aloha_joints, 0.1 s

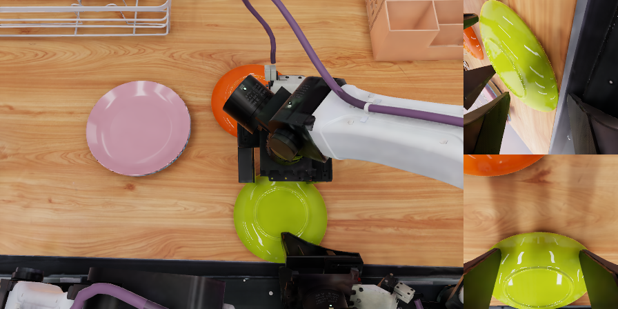R joints 52 104 64 -41 10 51, 205 -54 25, 23 0 -97, 0 -100 0, 84. L joints -97 132 90 -55 -48 -9, 77 -66 22, 74 0 -67, -67 2 -74, 58. Camera -8 14 698, 35 2 -94, 1 -100 -1
[-1.692, 2.299, 1.575, -0.968, -0.830, -0.155, 0.68, 0.903, 1.817, 1.119, -0.718, 0.180, 0.889, 1.00]

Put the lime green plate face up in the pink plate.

[-1.724, 2.297, 1.661, -1.140, -0.968, -0.245, 0.49, 0.907, 1.809, 1.083, -0.701, 0.188, 0.893, 1.00]
